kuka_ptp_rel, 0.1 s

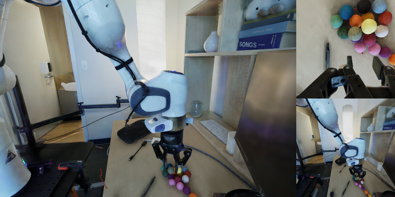R joints -1 28 4 -126 -7 153 127, 549 39 66, -1 0 -100, 88 -48 -1, 38. Camera 452 -386 456, 5 96 -28, 100 -6 -3

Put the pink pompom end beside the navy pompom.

PTP_REL {A1 0.40, A2 0.95, A3 -0.57, A4 -0.02, A5 0.26, A6 0.96, A7 1.88}
GRIP(32.4)
